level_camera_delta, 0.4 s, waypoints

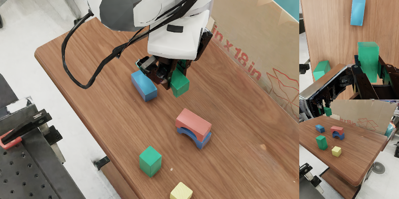R 41 601 400, 0 100 0, 80 0 59, 29. Camera 731, 0 86 51, 100 0 0

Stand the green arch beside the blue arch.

R587453415500486500471
